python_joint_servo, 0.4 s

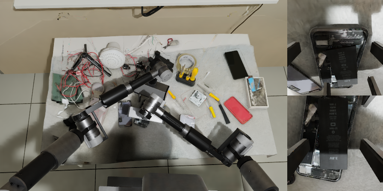R joints 143 -105 -145 -67 20 101 65, 450 43 34, 30 -4 -95, -15 -99 -1, 58. L joints -137 -110 150 -44 -38 96 -34, 517 40 23, -21 6 -98, -34 -94 1, 82. Camera 58 59 1228, 38 0 -92, 5 -100 2
right.servo_j([2.488, -1.831, -2.534, -1.169, 0.345, 1.759, 1.139])
right.gripper.move(0.058)
left.servo_j([-2.388, -1.926, 2.612, -0.766, -0.664, 1.682, -0.599])
left.gripper.move(0.082)

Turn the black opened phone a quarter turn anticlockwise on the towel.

right.gripper.move(0.057)
left.servo_j([-2.387, -1.930, 2.614, -0.754, -0.662, 1.671, -0.592])
left.gripper.move(0.081)
